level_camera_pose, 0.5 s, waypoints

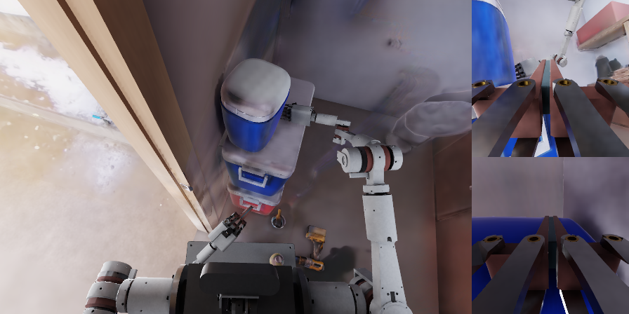R 128 855 678, -90 20 38, 17 98 -9, 0. L 36 924 249, 69 -43 59, 71 23 -67, 0. Camera 1716, -2 89 46, 100 2 0
R532714420410520538517598491000 L509731312569457559571523433000

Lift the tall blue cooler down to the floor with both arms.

R529713412409519537517598491000 L509731313569457559571523434000
